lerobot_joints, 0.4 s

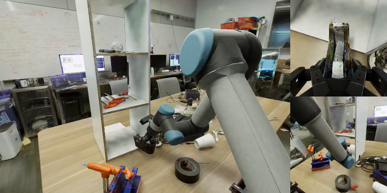R joints -198 -49 110 -177 -74 -29, 690 -16 96, 48 12 -87, 25 -97 0, 52. Camera 90 410 613, 78 -56 -30, -59 -81 -1
{"j1.pos": -198.2, "j2.pos": -49.3, "j3.pos": 110.3, "j4.pos": -176.9, "j5.pos": -74.5, "j6.pos": -28.8, "grip.pos": 61}

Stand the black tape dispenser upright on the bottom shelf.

{"j1.pos": -184.5, "j2.pos": -37.9, "j3.pos": 87.8, "j4.pos": -170.2, "j5.pos": -86.3, "j6.pos": -6.4, "grip.pos": 13}
